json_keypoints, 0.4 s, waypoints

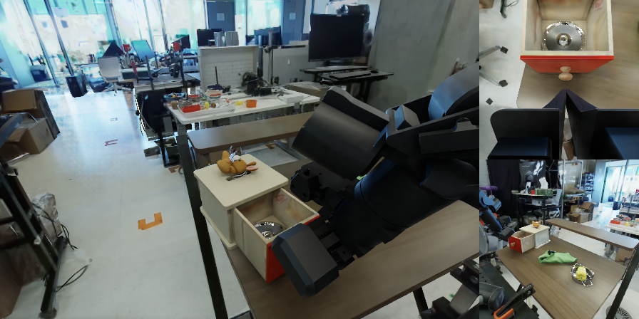R 379 270 96, 43 8 -90, 20 -98 0, 0. Camera 199 450 365, 84 -30 -46, -36 -93 -4
{"arm": {"points": [326.4, 260.0, 203.8, 376.6, 279.7, 96.1, 380.5, 260.1, 96.2]}}

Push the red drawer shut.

{"arm": {"points": [318.8, 258.5, 197.5, 369.6, 278.1, 90.1, 373.4, 258.5, 90.2]}}
